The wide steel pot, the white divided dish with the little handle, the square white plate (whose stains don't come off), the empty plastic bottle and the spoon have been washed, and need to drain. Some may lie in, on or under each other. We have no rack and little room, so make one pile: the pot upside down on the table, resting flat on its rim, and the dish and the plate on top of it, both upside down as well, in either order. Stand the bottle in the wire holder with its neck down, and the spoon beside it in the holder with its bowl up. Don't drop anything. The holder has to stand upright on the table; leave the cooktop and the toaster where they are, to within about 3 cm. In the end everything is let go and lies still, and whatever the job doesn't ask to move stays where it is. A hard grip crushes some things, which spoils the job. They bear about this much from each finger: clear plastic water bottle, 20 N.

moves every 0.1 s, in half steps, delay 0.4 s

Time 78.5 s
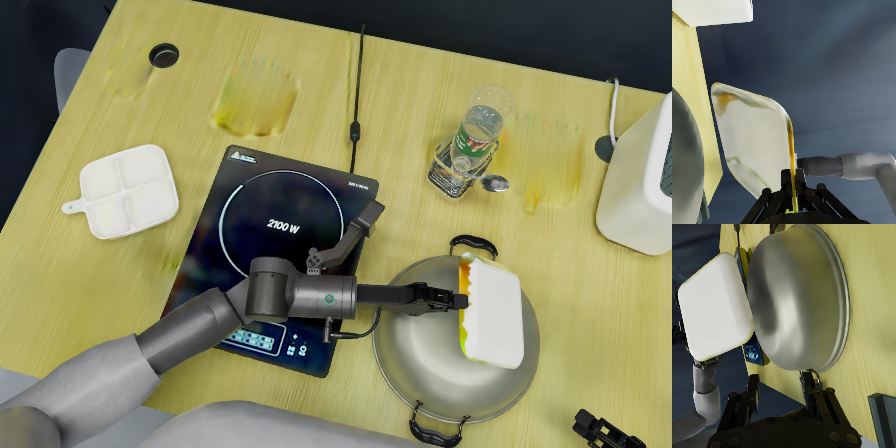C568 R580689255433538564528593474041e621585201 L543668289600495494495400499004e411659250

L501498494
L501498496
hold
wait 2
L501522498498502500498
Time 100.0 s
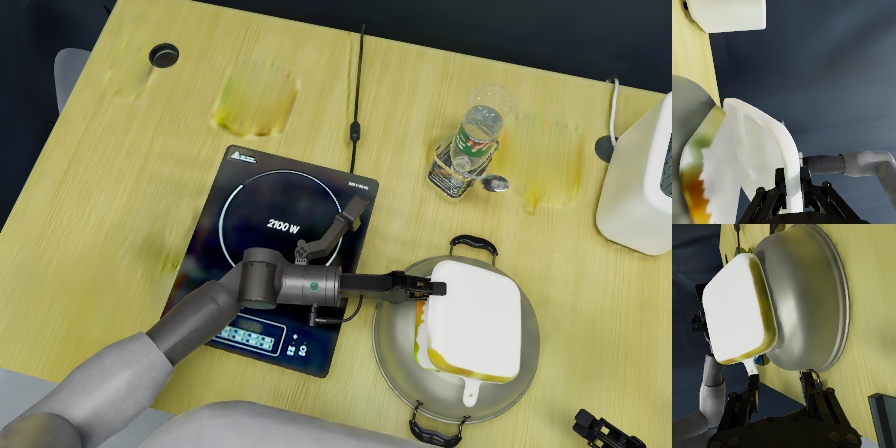C568 R580689255433538564528593474041e621585201 L537678296599493492493400501014e415661249

L490532500503502522500
L496512499502500510500
L496512501503500514500
L496516501503500520500
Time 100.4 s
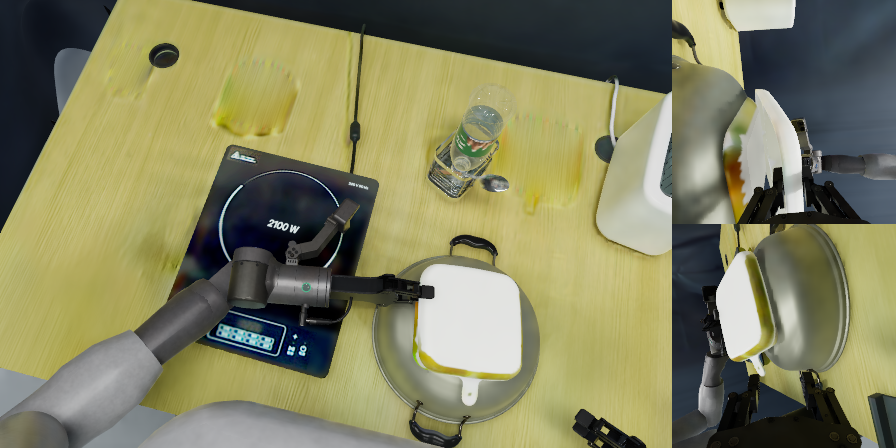C568 R580689255433538564528593474041e621585201 L533687296599508492508400500019e412660249

L496516501503500520500
L495516503502500516500
L495518503502500518500
L495522503504500526506
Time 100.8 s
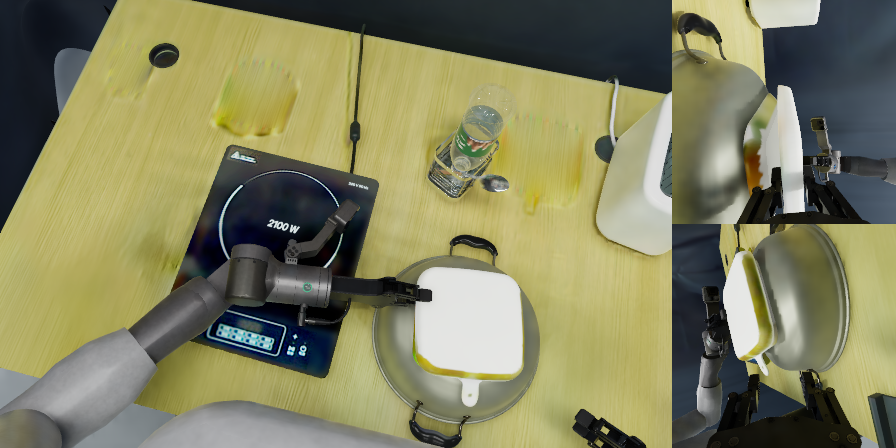C568 R580689255433538564528593474041e621585201 L533689296598516492516401499020e411659250

L495520503504500524500
L493516504503500514500
L492516502502500508500
L492516502501500506500
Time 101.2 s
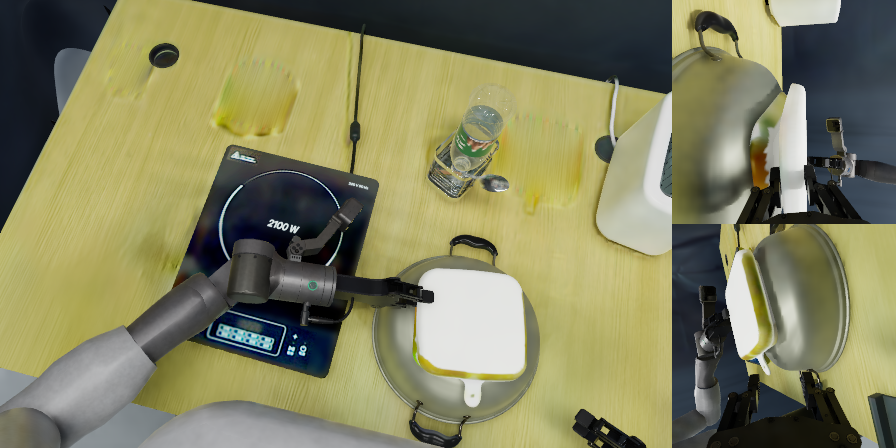C568 R580689255433538564528593474041e621585201 L533691296595530492530405498024e411659250

L492516502501500506500
L492516502501500506500
L492514502
L494510501501500504490
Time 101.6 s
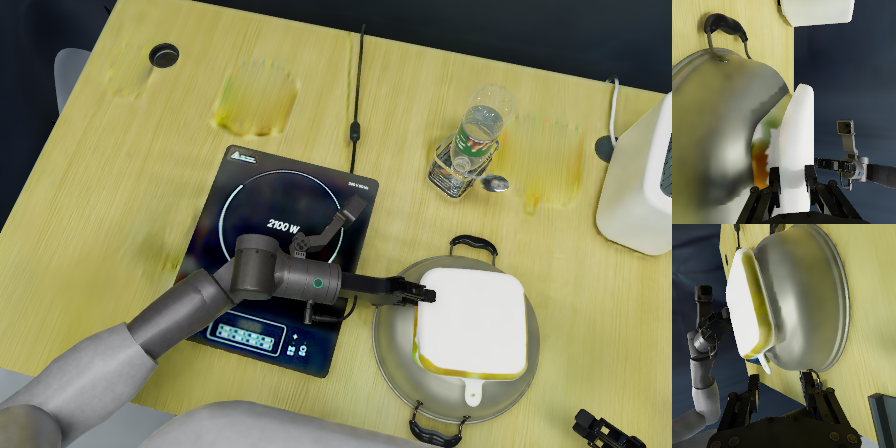C568 R580689255433538564528593474041e621585201 L533691296594533492533406498024e411659251

L496508501
L496508501500500502504
L496506501
L498506500500500502490
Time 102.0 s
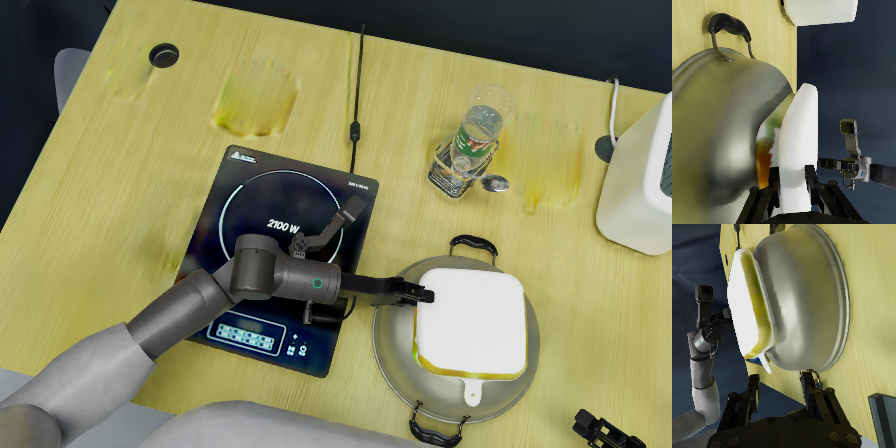C568 R580689255433538564528593474041e621585201 L533692296594534492534406497025e411659251

L498506500
L498506500500500502504
L498506500
L498506500500500502490
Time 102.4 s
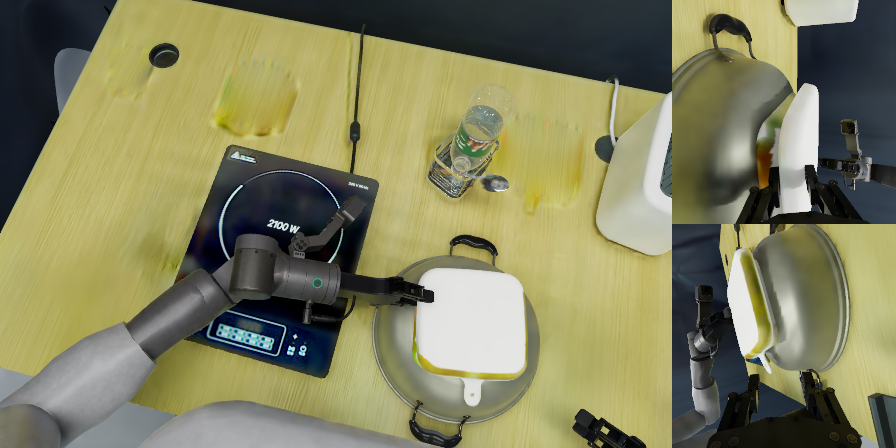C568 R580689255433538564528593474041e621585201 L533692296594534492534406497025e411659251

L498506500
L498506500500500502504
L498506500
L498504500499500504514
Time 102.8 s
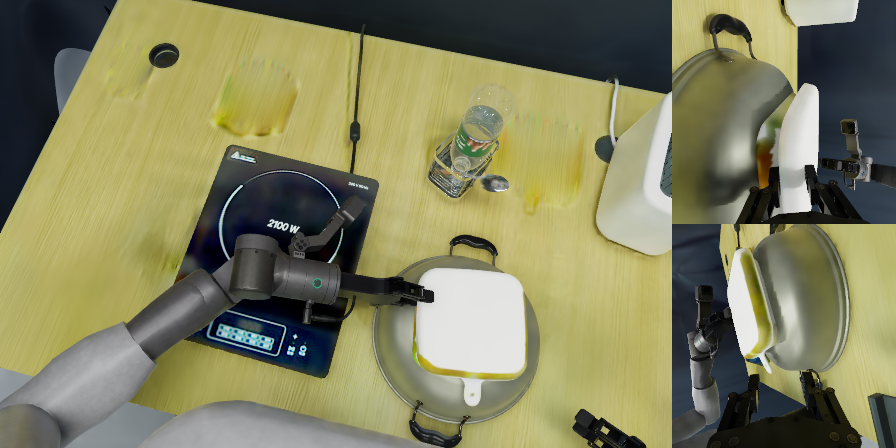C568 R580689255433538564528593474041e621585201 L533692296594534493534406497025e411659251

L498500500
L501486498500500502507
L501486498501500504500
L496488499501500504500
